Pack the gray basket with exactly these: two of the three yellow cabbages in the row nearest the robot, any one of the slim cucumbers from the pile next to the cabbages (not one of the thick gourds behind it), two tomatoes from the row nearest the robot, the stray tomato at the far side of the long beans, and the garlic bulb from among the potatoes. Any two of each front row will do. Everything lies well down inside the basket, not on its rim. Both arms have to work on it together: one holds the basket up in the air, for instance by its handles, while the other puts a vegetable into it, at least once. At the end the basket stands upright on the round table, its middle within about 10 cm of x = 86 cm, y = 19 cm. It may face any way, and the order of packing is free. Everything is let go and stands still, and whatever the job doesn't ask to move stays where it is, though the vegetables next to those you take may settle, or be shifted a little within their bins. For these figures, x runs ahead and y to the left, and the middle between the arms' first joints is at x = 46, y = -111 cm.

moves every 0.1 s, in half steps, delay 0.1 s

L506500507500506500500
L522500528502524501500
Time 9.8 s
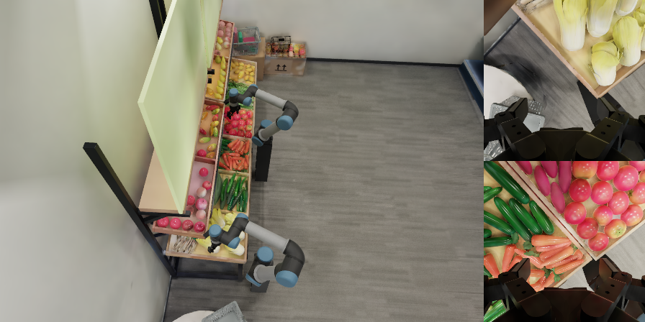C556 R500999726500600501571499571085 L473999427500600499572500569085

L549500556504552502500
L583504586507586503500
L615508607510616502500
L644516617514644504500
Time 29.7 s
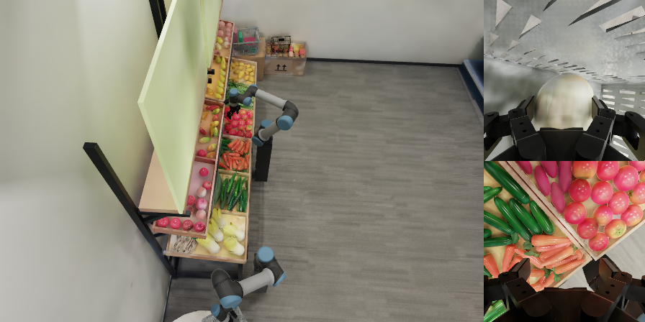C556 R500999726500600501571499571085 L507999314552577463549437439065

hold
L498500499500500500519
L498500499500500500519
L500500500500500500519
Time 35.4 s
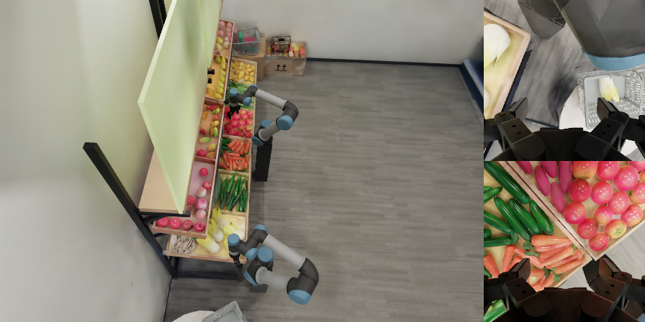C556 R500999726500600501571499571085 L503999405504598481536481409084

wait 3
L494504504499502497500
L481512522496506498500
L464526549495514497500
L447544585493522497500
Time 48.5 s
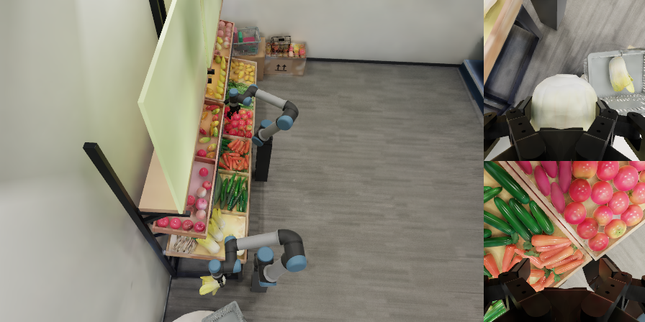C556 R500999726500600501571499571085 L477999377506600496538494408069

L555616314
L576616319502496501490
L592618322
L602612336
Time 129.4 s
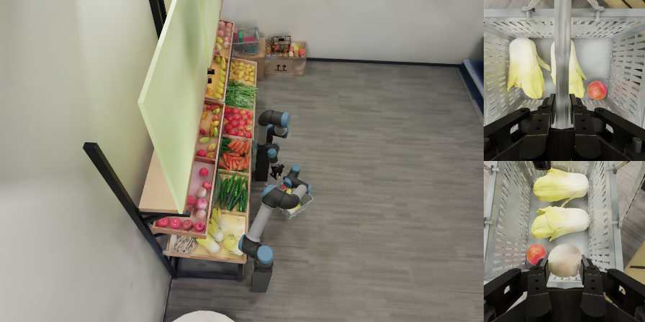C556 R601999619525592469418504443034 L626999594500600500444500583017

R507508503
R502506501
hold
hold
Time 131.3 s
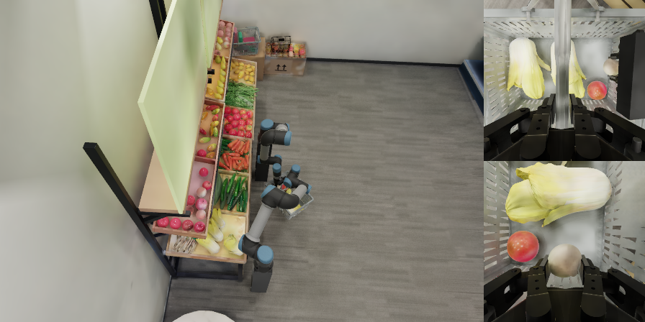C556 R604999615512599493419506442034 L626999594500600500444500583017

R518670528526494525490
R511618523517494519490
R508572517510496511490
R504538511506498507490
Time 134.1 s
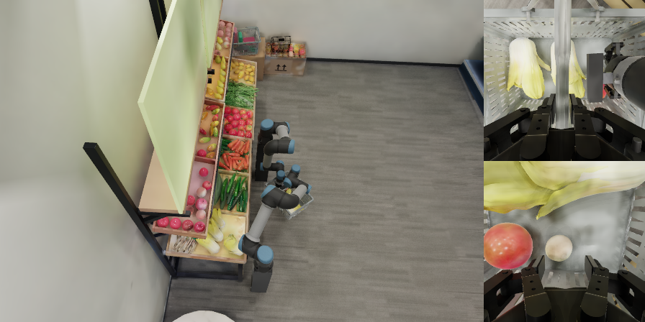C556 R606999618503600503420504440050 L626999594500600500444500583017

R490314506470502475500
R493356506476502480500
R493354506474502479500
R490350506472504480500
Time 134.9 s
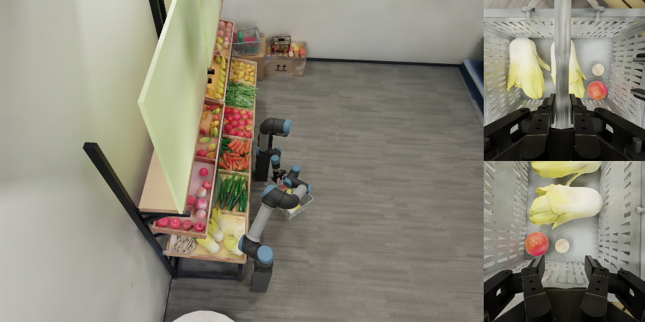C556 R602999619520596481418506442050 L626999594500600500444500583017

R419348550496546498535
R404362559504554502523
R395372563511560505509
R391378568513562506500
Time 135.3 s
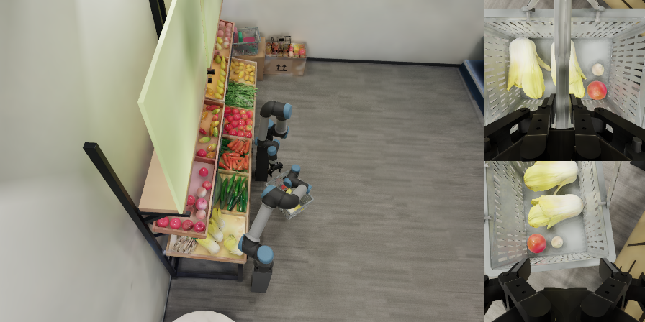C556 R593999624518595475410506457085 L626999594500600500444500583017

R388382569514564509500
R387382575514564507500
R385382581513564506500
R384380587509564504500
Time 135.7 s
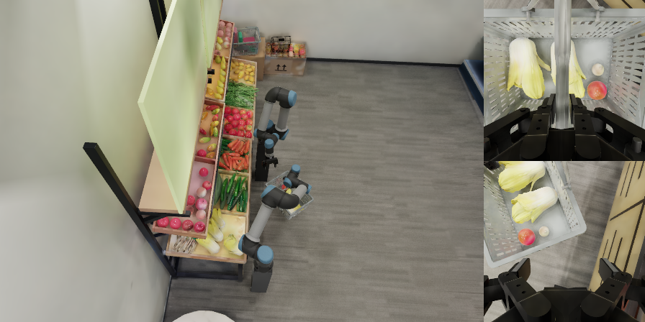C556 R579999632509597477402504482085 L626999594500600500444500583017

R411408566505548503500
R412408569504548502500
R410406573501550498500
R400398581501554498500
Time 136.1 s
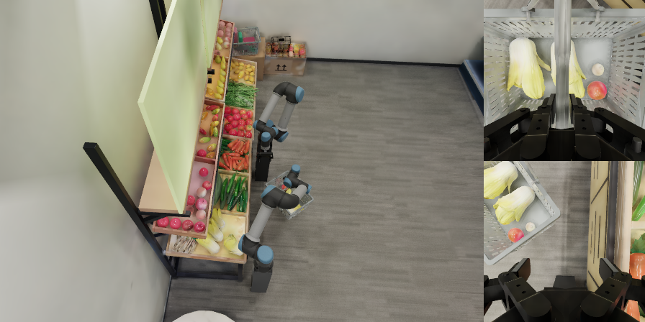C556 R567999641502598478400503505085 L626999594500600500444500583017

R391388590499558497500
R389384596499560497500
R415410573499546497500
R417408574498546499500
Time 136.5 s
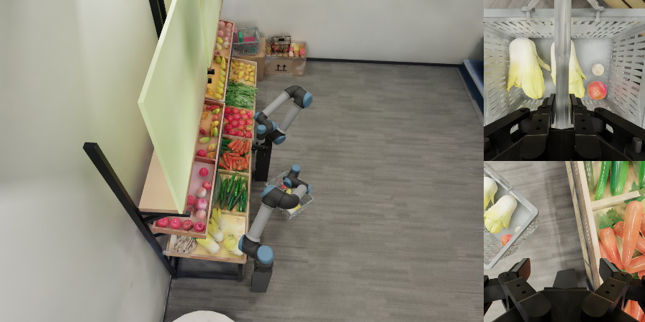C556 R554999652498598479404504528085 L626999594500600500444500583017

R413404576498548499500
R402394582498552499500
R394386589499556497500
R417410569499544497500
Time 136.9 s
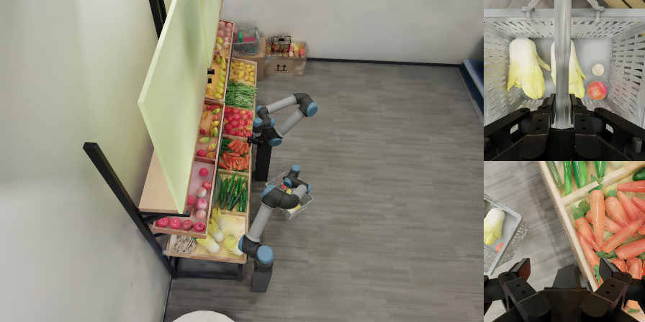C556 R543999661494598479412505547085 L626999594500600500444500583017

R442436548498530499500
R468462527498518499500
R482480514498508499500
R491490505
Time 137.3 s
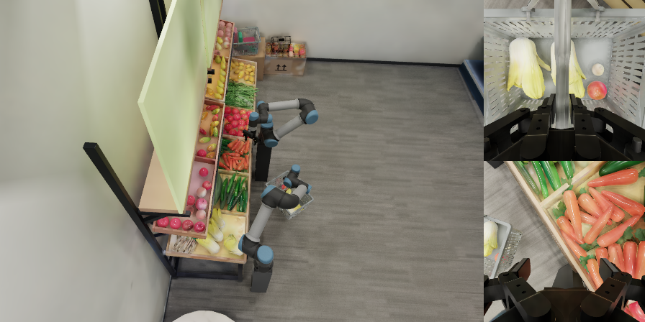C556 R535999668492598480420506560085 L626999594500600500444500583017

R495494502
R498496499
hold
hold
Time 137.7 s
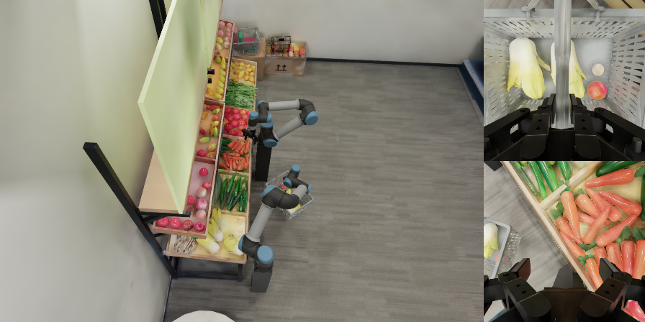C556 R535999669492598479421506561085 L626999594500600500444500583017

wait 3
R496504505502502501500
R480510515503510499500
R455522534504522495500
R430536560508536493500
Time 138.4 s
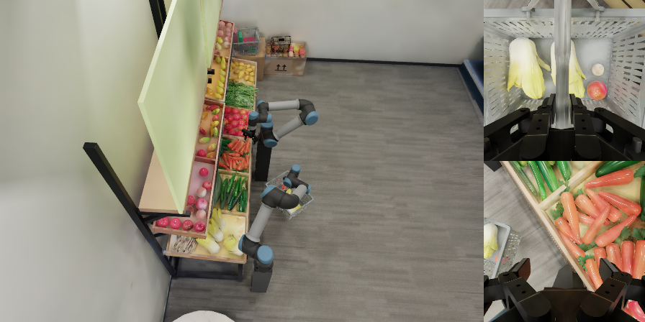C556 R534999669492598480421506561085 L626999594500600500444500583017

R405550590510550487500
R388566624514564484500
R379580658516578481500
R384592691516588476500
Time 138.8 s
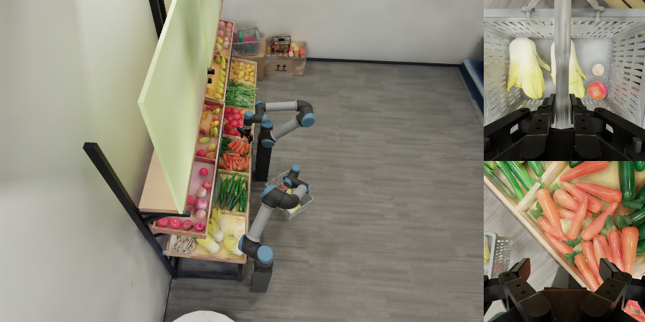C556 R523999678492599485434506575085 L626999594500600500444500583017

R399604720515596472500
R429582679512576479500
R451588693511580476500
R475594707510584474500
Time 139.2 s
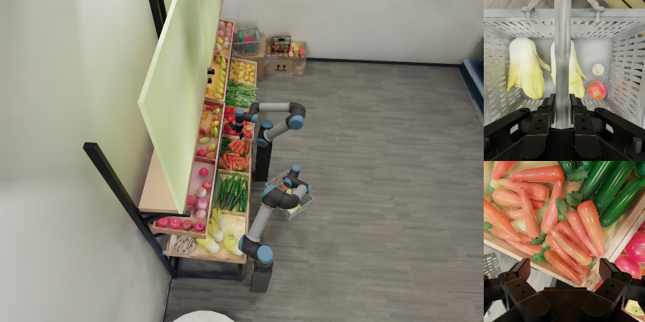C556 R510999701498600493466506594085 L626999594500600500444500583017

R500604730509594471500
R511586684507576477500
R535590689506578474500
R559592685504580473500
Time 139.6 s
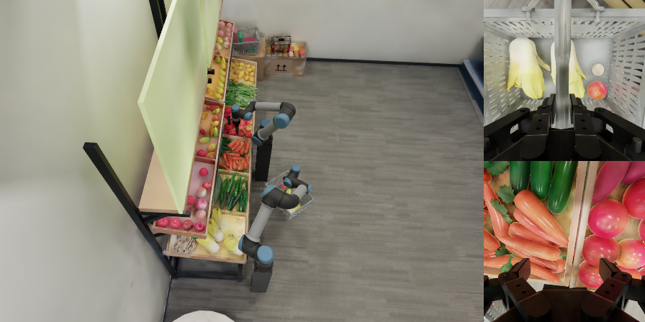C556 R508999725507600496500504600085 L626999594500600500444500583017

R582596687503586470500
R601598680501588470500
R614594662500586471500
R618586635499578473500
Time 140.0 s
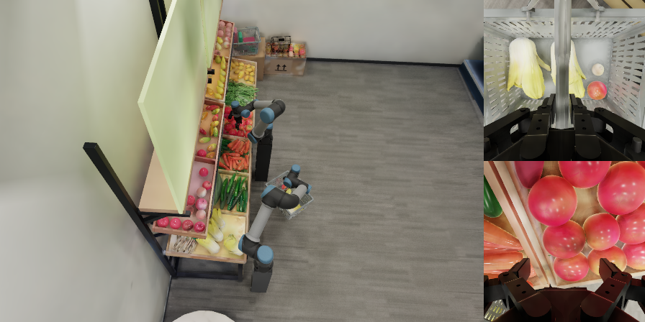C556 R515999747516598493534501594085 L626999594500600500444500583017

R613574607498568477500
R598560579498554481500
R575544553497540488500
R550528530497526492500
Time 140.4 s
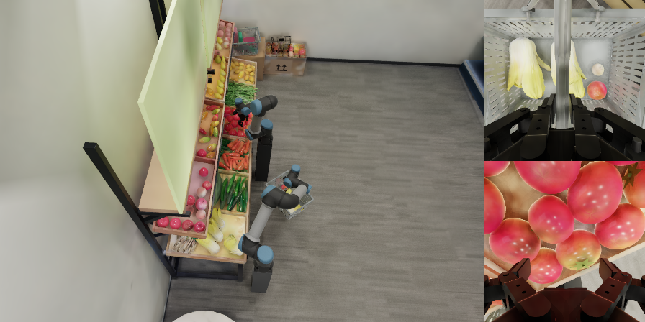C556 R528999762523596487560497580085 L626999594500600500444500583017

R530516516498514495500
R518508509499508497500
R510504502
R506502501
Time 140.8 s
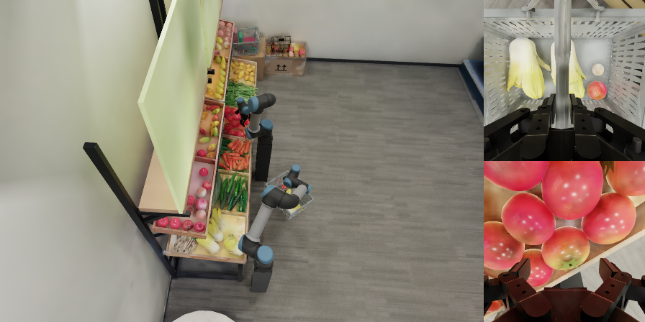C556 R532999765524596484566496575085 L626999594500600500444500583017

R504502500
R504502500
hold
hold
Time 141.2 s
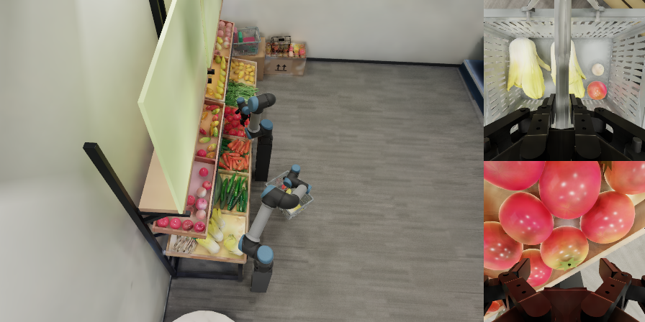C556 R533999765524596484566496575085 L626999594500600500444500583017

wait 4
R501508498
R504514497
R504522495
R506526496
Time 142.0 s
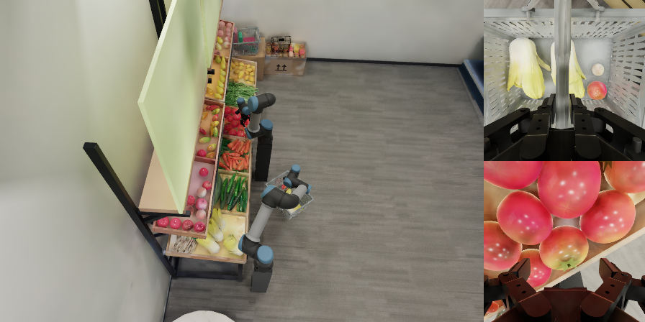C556 R533999765524596484566496575085 L626999594500600500444500583017

R507528494
R507530494
R507530494
R507530494
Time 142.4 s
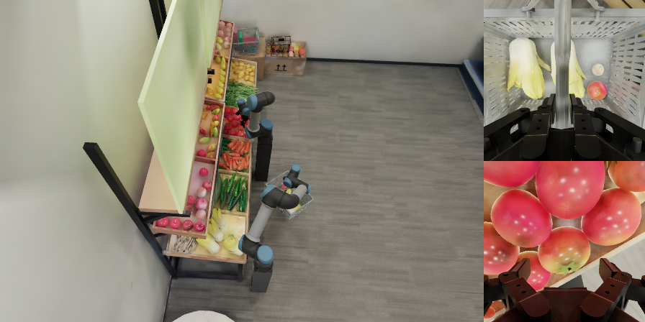C556 R534999764524596484566496575085 L626999594500600500444500583017

R506522496
R506520496
R505520498
R504520497
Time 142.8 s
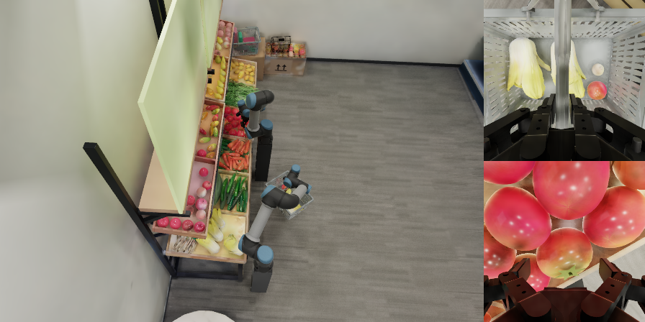C556 R535999764524596484566496575085 L626999594500600500444500583017

R504520497
R504518497
R504516497500502500500
R504514497
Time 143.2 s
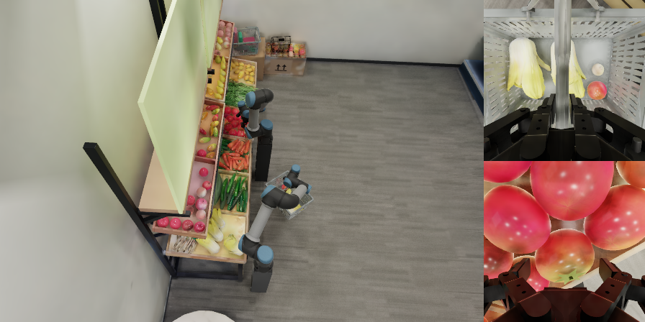C556 R535999763524596484566496575085 L626999594500600500444500583017

R504512497
R504512497
R504512497
R503510499
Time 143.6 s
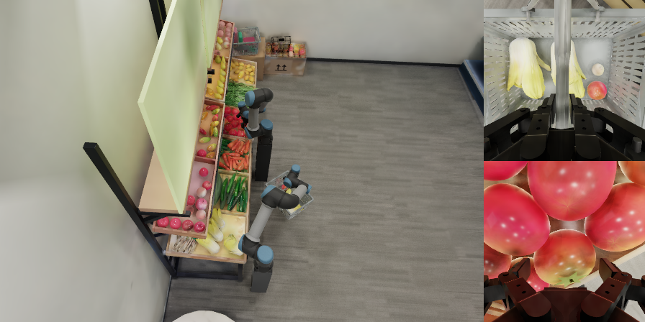C556 R536999763524596484567496574085 L626999594500600500444500583017

R503510499
R503510499
R503508499
R503508499
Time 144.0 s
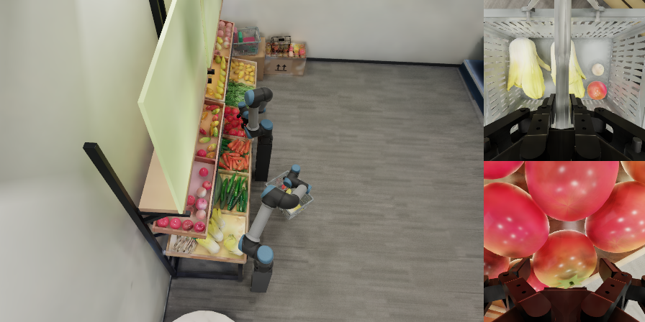C556 R536999763524596484567496574085 L626999594500600500444500583017

R503508499
R503508499
R501508498
R501508498
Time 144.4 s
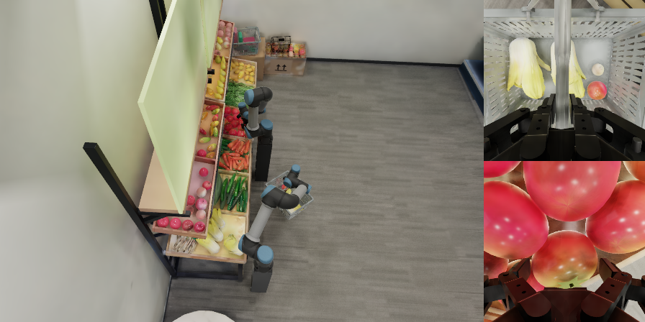C556 R536999763524596484567496574085 L626999594500600500444500583017

R501508498
R503508499
R503506499
R502504501
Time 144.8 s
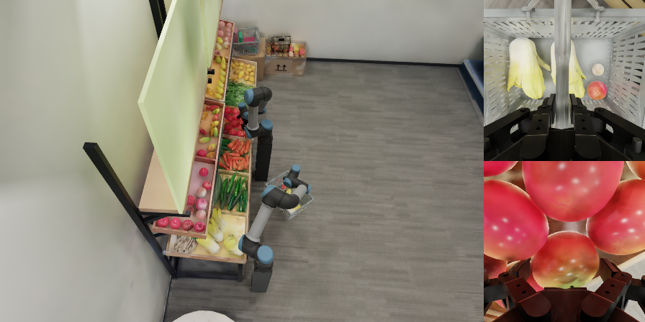C556 R536999763524596484567496574085 L626999594500600500444500583017

hold
hold
hold
R500500500500500500460
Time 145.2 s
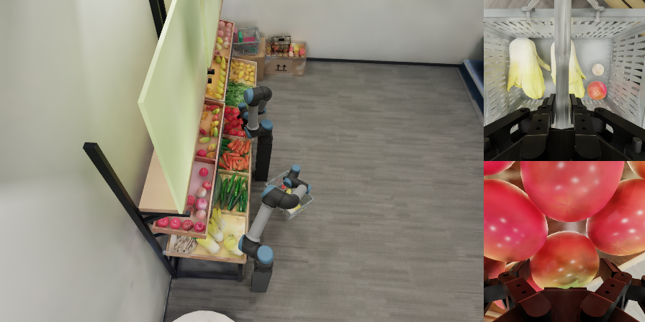C556 R537999763524596484567496574085 L626999594500600500444500583017

R500500500500500500460
R500500500500500500460
hold
R500500500500500500460
